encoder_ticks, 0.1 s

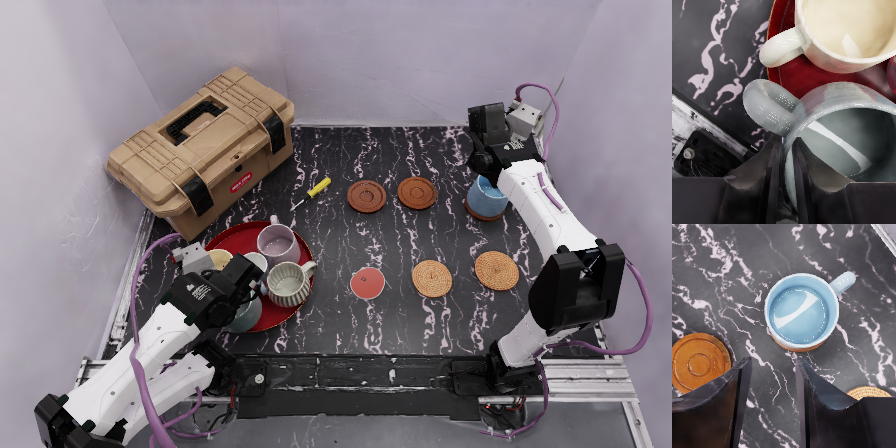R joints 10 94 85 -40 34 36, 425 -307 213, 64 -46 -61, -61 -79 -5, 34. L joints -36 44 40 -77 -38 -66, 125 311 114, 46 44 -77, 58 -80 -10, 7. Camera -172 28 947, 52 2 -86, 0 -100 -2
2166,3117,3017,1598,2432,2457,34,1642,2550,2508,1170,1612,1297,7

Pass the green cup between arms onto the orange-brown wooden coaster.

2217,2936,2863,1588,2228,2181,34,1577,2573,2701,1019,1617,1342,0
